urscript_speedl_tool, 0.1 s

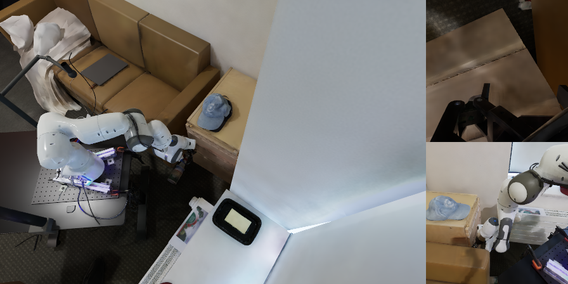R -147 1526 748, 25 90 35, -58 -15 80, 85. Camera 1258, 0 89 45, 100 0 0

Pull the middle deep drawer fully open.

speedl(in_tool([0.026, -0.036, -0.021, 0.03, 0.08, 0.00]), a=5)
rq_move(1)
